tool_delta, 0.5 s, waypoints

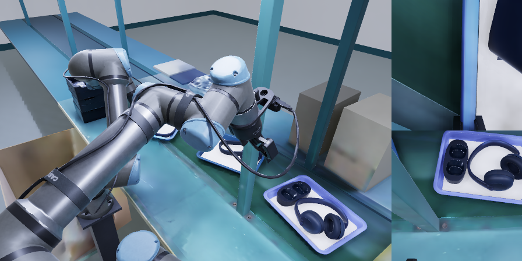R 173 485 604, 37 89 28, 60 0 -80, 88. L -320 866 1428, 36 93 -10, 89 -38 -24, 11. Camera 905, 0 56 83, 100 0 0

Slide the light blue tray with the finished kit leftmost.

L527482492500510475489
